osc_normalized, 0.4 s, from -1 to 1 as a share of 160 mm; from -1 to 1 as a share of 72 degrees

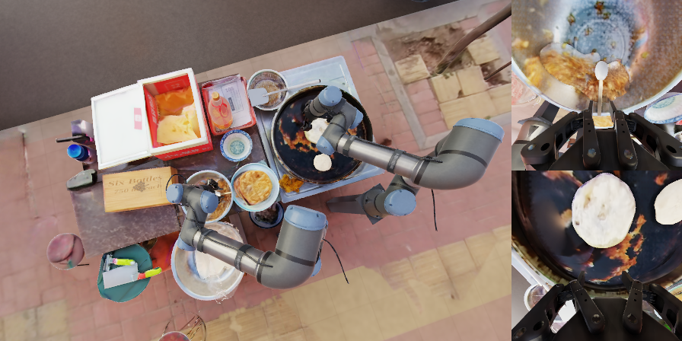R 569 -125 132, 13 9 -99, -79 61 -4, 75. L 469 428 113, -17 -39 -91, 92 -40 0, 34. Camera 315 306 1250, 14 -7 -99, -52 -85 -1

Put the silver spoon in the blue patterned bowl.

[0.000, 0.000, 0.000, 0.000, 0.000, 0.000, -0.72, -0.026, -0.066, -0.162, 0.000, 0.000, -0.014, 0.23]
